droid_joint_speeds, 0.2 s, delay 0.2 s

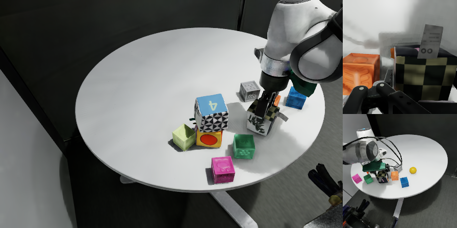R joints -7 35 15 -129 -24 160 -1, 502 108 64, -3 1 -100, -49 87 2, 82. Camera 144 553 604, 66 -24 -71, -41 -91 -8

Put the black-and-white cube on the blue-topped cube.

[-0.01, 0.01, 0.01, 0.01, 0.00, -0.01, 0.01, 0.68]
